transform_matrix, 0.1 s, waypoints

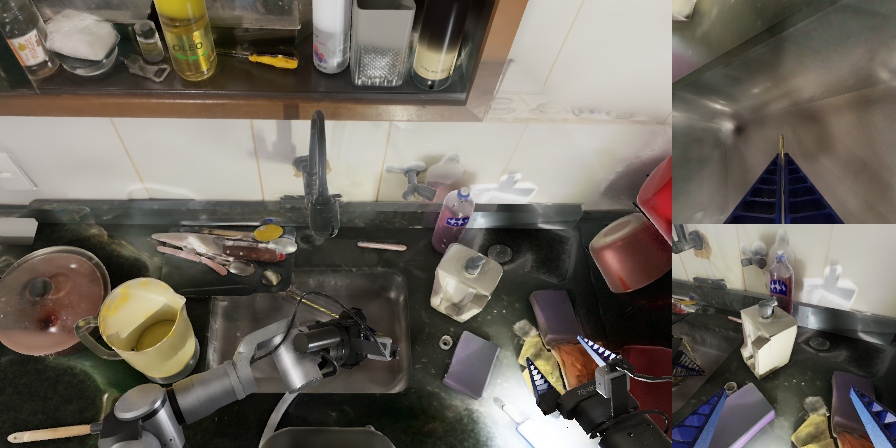R 338 -420 191, 89 36 -28, 38 -93 0, 103. L 450 -127 -53, 36 -62 -70, -85 8 -51, 4. Camera 36 -18 1160, 49 -2 -87, 0 -100 2
right matrix: 0.257 0.378 0.890 0.338 0.108 -0.926 0.362 -0.420 0.961 0.003 -0.278 0.191; gripper: 0.103
left matrix: -0.377 -0.854 0.360 0.450 -0.779 0.082 -0.622 -0.127 0.501 -0.515 -0.696 -0.053; gripper: 0.004

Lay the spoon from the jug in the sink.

left matrix: -0.370 -0.856 0.360 0.459 -0.779 0.075 -0.623 -0.135 0.506 -0.511 -0.695 -0.069; gripper: 0.000
